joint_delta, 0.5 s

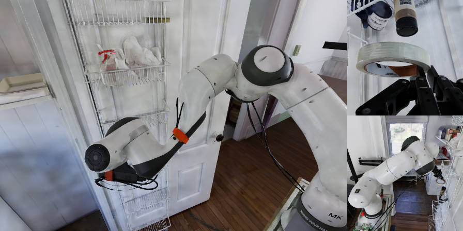R joints -3 54 60 -99 -99 90 136, 623 325 136, 61 -50 -62, 69 71 11, 11. Camera 67 536 647, 66 -54 -52, -63 -77 0

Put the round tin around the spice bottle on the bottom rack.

R552595465643479514444489
